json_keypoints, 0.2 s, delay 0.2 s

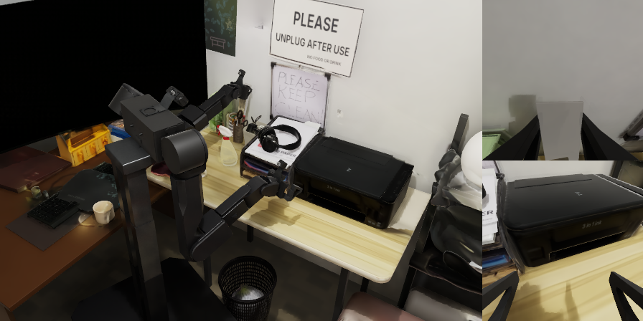R 443 -238 178, 94 -2 -35, -2 -100 2, 99. L 702 400 271, 90 33 -29, 33 -94 -6, 39. Camera -548 -1258 1255, 49 67 -56, 81 -59 0
{"right": {"points": [330.5, -235.4, 219.9, 443.8, -178.7, 176.3, 441.9, -297.6, 179.2]}, "left": {"points": [594.6, 359.6, 305.8, 711.9, 371.8, 269.0, 692.4, 427.5, 272.5]}}

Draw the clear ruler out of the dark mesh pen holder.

{"right": {"points": [329.6, -236.4, 222.4, 442.1, -178.2, 178.9, 441.9, -297.1, 182.0]}, "left": {"points": [594.6, 358.2, 313.8, 706.0, 388.8, 280.1, 699.4, 407.7, 281.3]}}
